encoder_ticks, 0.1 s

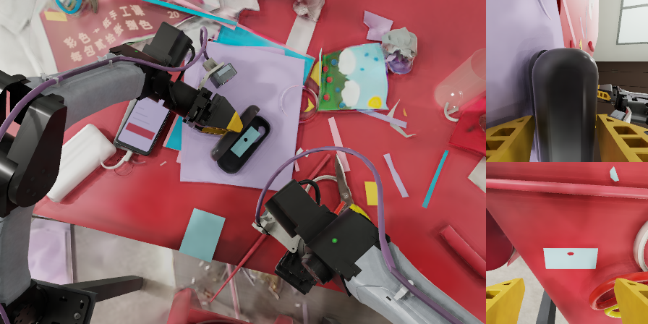R joints 52 102 67 -54 0 -14, 190 -105 49, 1 1 -100, 91 -41 1, 74. L joints -17 135 90 -33 71 -8, 385 69 51, -21 -93 -32, -15 -29 94, 50. Camera 147 9 736, 25 4 -97, 21 -98 2
2641,3204,2806,1428,2048,1891,74,1856,3586,3073,1678,2856,1955,50

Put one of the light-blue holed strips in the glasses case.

2638,3219,2807,1446,2045,1888,80,1856,3586,3073,1678,2856,1955,46
